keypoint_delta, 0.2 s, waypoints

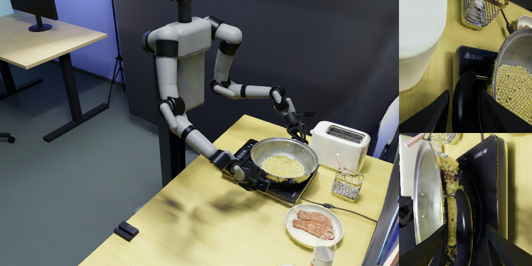R 255 988 1123, 79 49 37, -32 85 -42, 42. L 464 984 1377, 38 61 -69, -54 -46 -70, 35. Base. Camera 1107, 0 56 83, 100 0 0

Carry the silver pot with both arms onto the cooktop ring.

R500500500501497500498504496 L500500500498498498503502504 B500500500
